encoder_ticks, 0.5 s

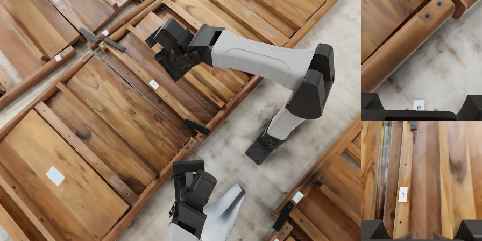R joints 15 101 87 -45 8 12, 400 -239 141, 53 0 -85, 1 -100 0, 33. L joints -75 97 58 -30 -12 -30, 99 13 23, 29 -28 -91, -68 -73 1, 41. Camera 146 -1 753, 20 -20 -96, -73 -69 -1
2215,3193,3039,1530,2134,2184,33,1194,3153,2710,1704,1909,1707,41

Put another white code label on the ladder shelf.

2215,3193,3039,1530,2134,2184,33,1201,3177,2674,1767,1909,1711,40
